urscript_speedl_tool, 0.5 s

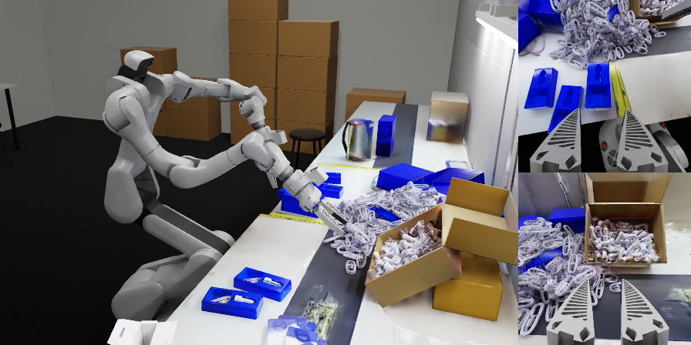R 275 710 1425, 72 65 -25, -33 1 -95, 70. L 91 715 1854, 36 91 -22, -51 0 -86, 98. Base. Camera 836, 0 34 94, 100 0 0

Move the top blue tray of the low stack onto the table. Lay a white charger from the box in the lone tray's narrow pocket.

speedl(in_tool([0.000, 0.000, 0.000, 0.00, 0.00, 0.00]), a=5) # right
rq_move(107) # right
speedl(in_tool([0.000, 0.000, 0.000, 0.00, 0.00, 0.00]), a=5) # left
rq_move(44) # left
set_base([0.046, -0.018, 0.020])
